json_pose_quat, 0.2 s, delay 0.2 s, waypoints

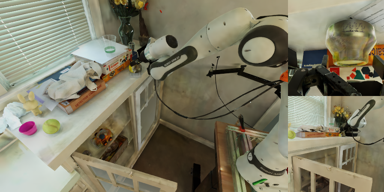R 723 -382 442, 67 -36 -64, 47 88 0, 78. Camera 427 396 932, 21 -69 -69, -96 -29 0
{"arm": {"position": [0.723, -0.382, 0.442], "rotation": [0.409, 0.219, 0.880, -0.104], "gripper": 0.078}}

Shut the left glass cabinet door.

{"arm": {"position": [0.698, -0.367, 0.458], "rotation": [0.409, 0.215, 0.881, -0.103], "gripper": 0.077}}
